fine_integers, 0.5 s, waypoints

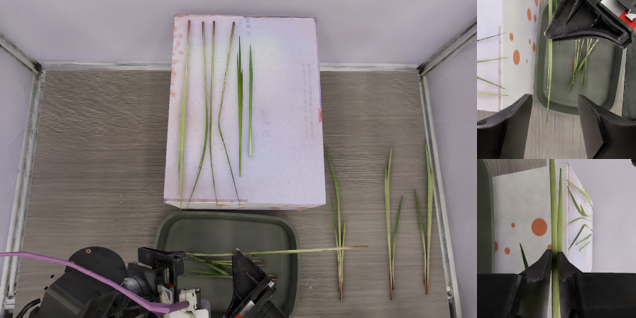R 237 -10 243, 67 70 -24, 35 -2 94, 6. L 223 78 328, 14 -70 -70, -99 -3 -16, 52. Camera 298 -5 851, 21 -2 -98, -1 -100 2
23724,-958,24313,11146,19677,17153,582,22305,7810,32767,17867,-18443,9015,5175

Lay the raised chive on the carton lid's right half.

23504,3158,28111,8432,19532,17807,292,23320,7784,30437,17945,-18437,8879,5240
